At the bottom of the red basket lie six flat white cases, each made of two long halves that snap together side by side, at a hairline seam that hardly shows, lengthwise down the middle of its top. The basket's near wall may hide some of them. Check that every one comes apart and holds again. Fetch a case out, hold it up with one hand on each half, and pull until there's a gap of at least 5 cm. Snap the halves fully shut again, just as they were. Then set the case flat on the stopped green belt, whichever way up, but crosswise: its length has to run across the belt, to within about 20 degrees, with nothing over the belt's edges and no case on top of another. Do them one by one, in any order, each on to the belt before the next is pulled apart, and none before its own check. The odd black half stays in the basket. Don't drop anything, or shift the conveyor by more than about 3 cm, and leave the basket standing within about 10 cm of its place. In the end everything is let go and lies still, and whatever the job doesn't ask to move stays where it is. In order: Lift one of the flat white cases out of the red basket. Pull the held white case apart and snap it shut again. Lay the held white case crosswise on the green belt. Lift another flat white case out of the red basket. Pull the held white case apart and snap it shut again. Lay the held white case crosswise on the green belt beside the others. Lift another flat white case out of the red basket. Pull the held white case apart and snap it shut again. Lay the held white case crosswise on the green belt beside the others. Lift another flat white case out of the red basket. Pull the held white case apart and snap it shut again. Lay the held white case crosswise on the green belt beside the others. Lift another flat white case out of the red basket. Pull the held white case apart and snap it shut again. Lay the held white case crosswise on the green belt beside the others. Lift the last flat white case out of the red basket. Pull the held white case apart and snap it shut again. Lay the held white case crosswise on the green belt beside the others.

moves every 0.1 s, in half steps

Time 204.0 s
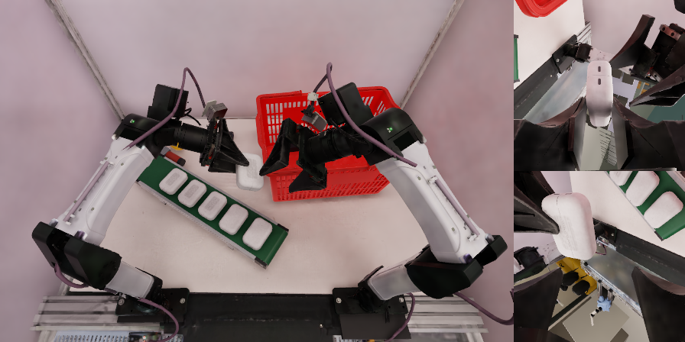C555 R508628334427566517567574499087 L493628346592539503539408497027

R479486513504476561500 L514498501496504471490
R479482516507476564500 L513498499496504471490
R479480516508478566500 L511500498496502471490
R478478514506478567500 L511502498496504471490
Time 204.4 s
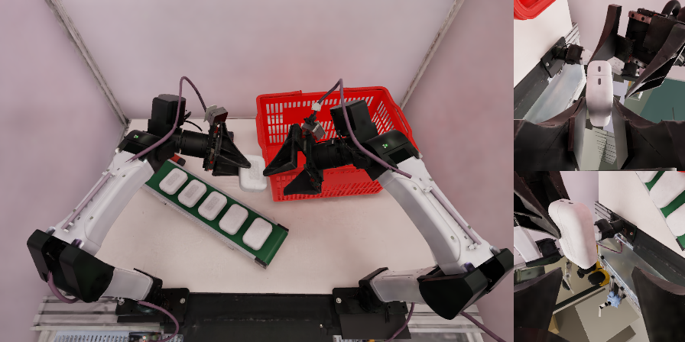C555 R508632335412547511547588499087 L494629345596528503528404498027

R478474514508478566500 L510502496497504473490
R479472516507480561500 L511500498498504474490
R482472516507482558500 L510502496497504476490
R482470513507484553500 L512502495497504476490
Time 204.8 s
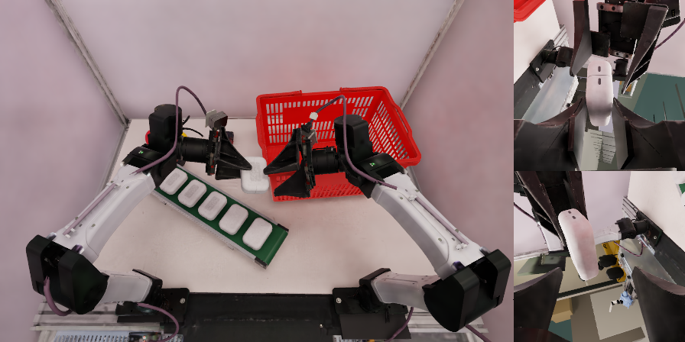C555 R505635337403523506523597498087 L495630344598517503517402498027

R482470510509486549500 L510502493497504476490
R484466509509488540485 L510502493498504477490
R484468506511488533485 L512502492500504479490
R484474506507490526488 L510502491500504479490
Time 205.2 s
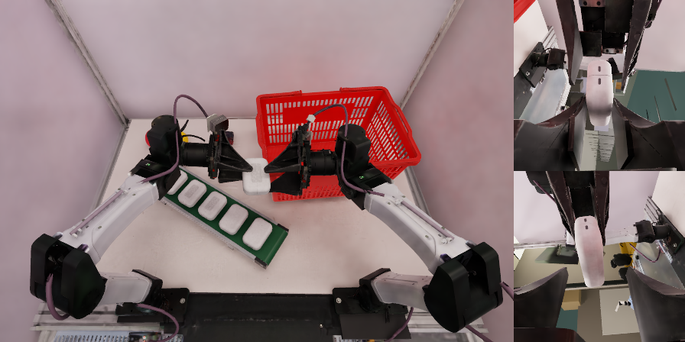C555 R503633339400506504506600499073 L496630344600508502508400498027

R481488506505492514481 L510504491498502480490
R477498502500492506482 L509506492498502480490
R482500500501494501487 L509504495498500486490
R488502505 L507504499498500491490
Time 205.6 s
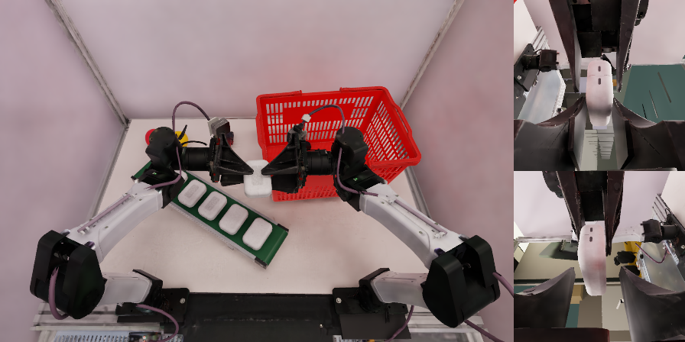C555 R501632338400502501502600500055 L496630342600500501500400497027

R492502510 L506508503496500496490
R494502511 L505516506493498498490
R494502511 L504520507492498500490
R494502511 L505522509490498501490
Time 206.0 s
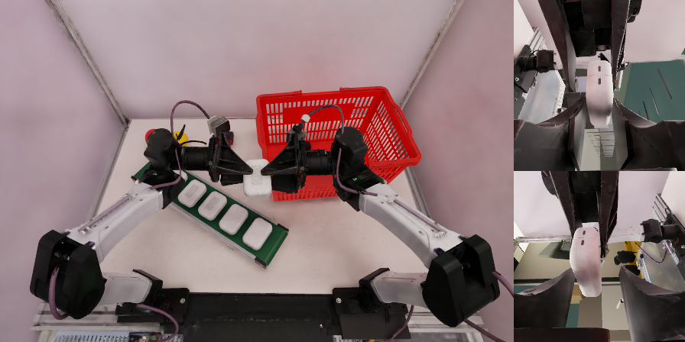C555 R501632338400502500502600499055 L496629341600497500497400495027

R495500510 L505522509490498501490
R495496507 L505518509493498501490
R497490503 L504514510494498503490
R500488500 L502506509
